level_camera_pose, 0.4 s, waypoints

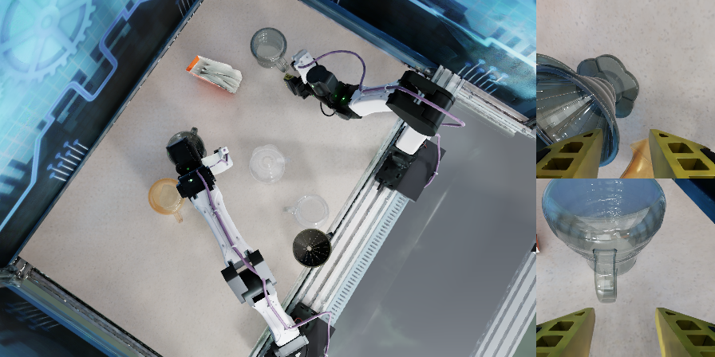R 96 1343 529, -52 56 64, 76 -5 65, 47. L -188 1308 233, -16 94 31, 43 34 -84, 37. Camera 1394, 1 99 15, 100 -1 0
R524836382448556564576495565047 L453827308484594531543534416037

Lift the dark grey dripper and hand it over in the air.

R524824379442548566575499566048 L451831312482593534543538418038
